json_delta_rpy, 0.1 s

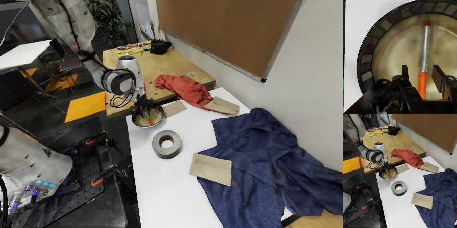R 446 143 61, -2 0 -100, 100 -3 -2, 39. Camera 338 -430 603, 31 63 -71, 85 -53 -10

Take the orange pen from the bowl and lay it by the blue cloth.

{"arm": {"position": {"x": 0.1, "y": 0.4, "z": -2.1}, "grip": 0.46}}
